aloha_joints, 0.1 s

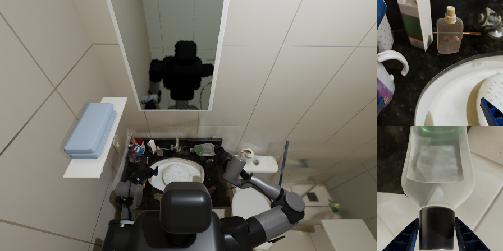R joints -43 -80 30 -131 139 -65 35, 498 -236 212, 79 10 -61, 49 50 72, 39. L joints -6 9 5 -137 -164 -80 -87, 438 215 95, 80 -13 -59, -15 -99 1, 101. Camera -77 -28 1114, 65 -2 -76, -1 -100 1
[-0.096, 0.162, 0.093, -2.384, -2.854, -1.396, -1.526, 1.00, -0.746, -1.398, 0.530, -2.282, 2.429, -1.131, 0.609, 0.38]

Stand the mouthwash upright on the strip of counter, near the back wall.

[-0.096, 0.162, 0.093, -2.384, -2.854, -1.396, -1.526, 1.00, -0.828, -1.396, 0.581, -2.216, 2.375, -1.122, 0.417, 0.00]
